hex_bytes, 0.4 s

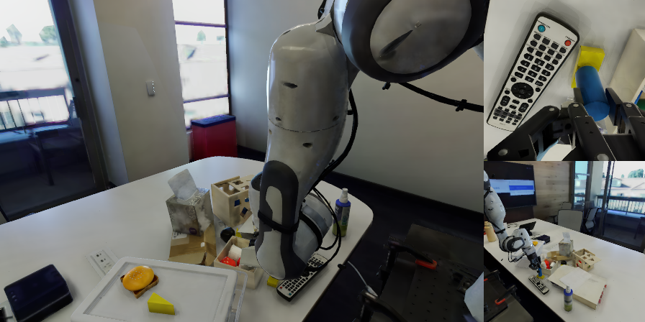R 79 559 604, 10 94 32, -96 1 28, 28. Camera 629, -1 37 93, 100 3 0

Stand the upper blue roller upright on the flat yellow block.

8057FF7FE7FF8137FD78E
